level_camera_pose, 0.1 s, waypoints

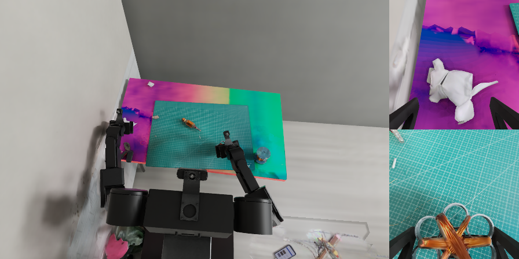R 188 1182 592, -20 76 62, 96 1 29, 84. L -369 1160 715, 3 71 70, 100 0 -5, 78. Camera 1228, 2 86 51, 100 -2 0
R547795398480576562596501529084 L408790429503571570600500495078

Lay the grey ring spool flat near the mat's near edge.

R548799397480577561595501530077 L408790429503571571600500495080
